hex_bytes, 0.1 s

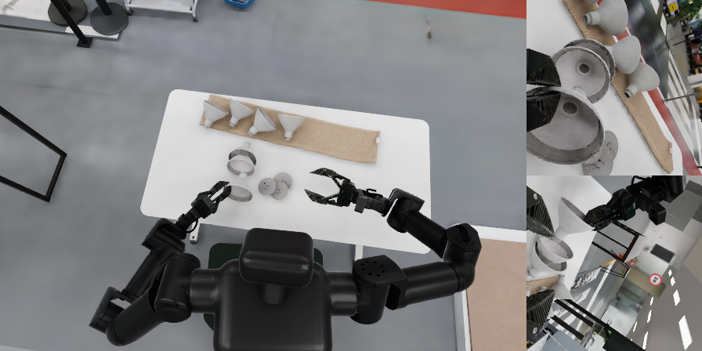R 171 1134 354, -94 9 34, 25 -50 83, 63. L -123 1254 373, 57 44 69, 66 26 -71, 5. Camera 1354, 1 95 31, 100 -1 0

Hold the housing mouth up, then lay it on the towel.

8008008008008008005308FE85F83570378F78EFFF
